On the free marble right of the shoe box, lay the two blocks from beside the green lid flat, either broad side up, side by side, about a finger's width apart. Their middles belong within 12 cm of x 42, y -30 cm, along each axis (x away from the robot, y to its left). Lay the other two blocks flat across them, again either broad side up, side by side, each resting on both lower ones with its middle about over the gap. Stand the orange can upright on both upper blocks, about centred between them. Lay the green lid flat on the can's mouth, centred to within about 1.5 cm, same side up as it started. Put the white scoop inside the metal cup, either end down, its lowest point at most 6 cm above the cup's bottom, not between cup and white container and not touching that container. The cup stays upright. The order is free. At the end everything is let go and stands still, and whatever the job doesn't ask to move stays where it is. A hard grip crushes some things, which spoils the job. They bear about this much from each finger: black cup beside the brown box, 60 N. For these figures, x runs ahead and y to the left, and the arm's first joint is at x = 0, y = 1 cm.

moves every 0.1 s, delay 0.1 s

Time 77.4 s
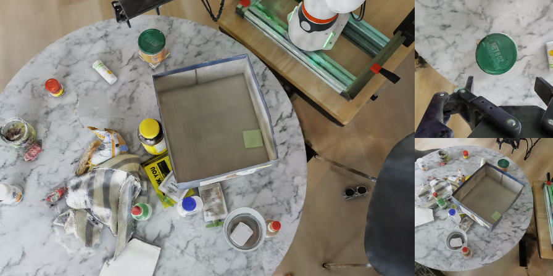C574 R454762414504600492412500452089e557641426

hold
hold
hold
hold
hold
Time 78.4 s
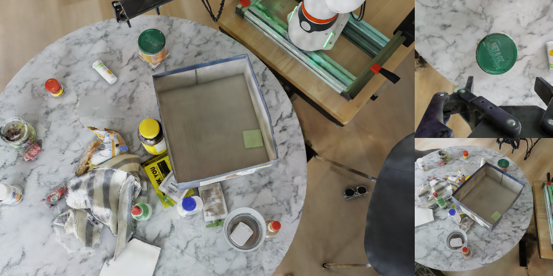C574 R454762414504600492412500452089e557641426

done
